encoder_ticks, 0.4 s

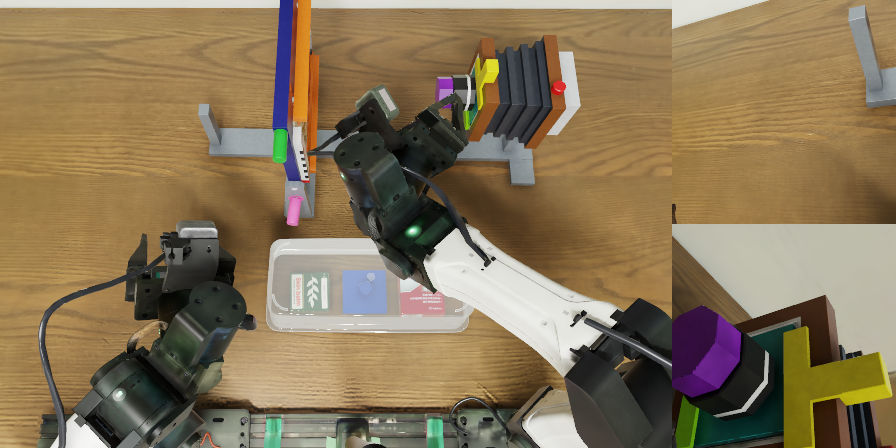R joints 42 92 59 5 66 -40, 398 -105 242, 87 -45 -20, -3 -45 89, 67. L joints -42 33 31 -35 -52 -8, 230 227 215, 88 28 -37, 13 -92 -38, 69. Camera 22 31 890, 33 -1 -94, 0 -100 1
2526,3098,2718,2102,2804,1593,67,1573,2419,2397,1647,1458,1957,69

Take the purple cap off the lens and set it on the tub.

2543,3220,2625,2485,2889,1253,68,1868,2394,2453,1615,1702,1980,70
